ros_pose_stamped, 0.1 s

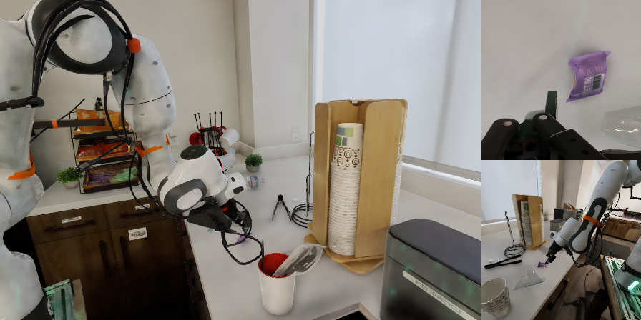R 558 74 68, 46 17 -87, -38 93 -1, 70. Camera 138 -563 501, 56 79 -25, 81 -59 -5
pose: {position: {x: 0.5576, y: 0.0738, z: 0.0677}, orientation: {x: -0.187, y: 0.949, z: 0.042, w: 0.249}}
gripper: {position: 0.0705}

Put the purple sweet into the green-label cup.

pose: {position: {x: 0.5779, y: 0.0789, z: 0.0298}, orientation: {x: -0.183, y: 0.949, z: 0.049, w: 0.253}}
gripper: {position: 0.0702}
